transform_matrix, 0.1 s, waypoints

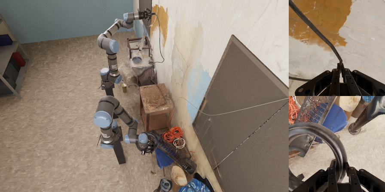R 265 -575 732, 5 3 -100, -42 -91 -5, 30. L 631 579 1478, 100 -5 4, -2 41 91, 8. Camera 125 -1174 2312, 14 62 -77, 97 -22 0
right matrix: 0.907 -0.418 0.047 0.265 -0.420 -0.907 0.032 -0.575 0.029 -0.048 -0.998 0.732; gripper: 0.030
left matrix: 0.067 -0.016 0.998 0.631 0.911 0.409 -0.055 0.579 -0.407 0.913 0.043 1.478; gripper: 0.008

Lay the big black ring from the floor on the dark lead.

right matrix: 0.909 -0.414 0.050 0.366 -0.416 -0.909 0.031 -0.523 0.032 -0.049 -0.998 0.737; gripper: 0.000
left matrix: 0.064 -0.023 0.998 0.631 0.911 0.409 -0.050 0.579 -0.407 0.912 0.047 1.477; gripper: 0.000
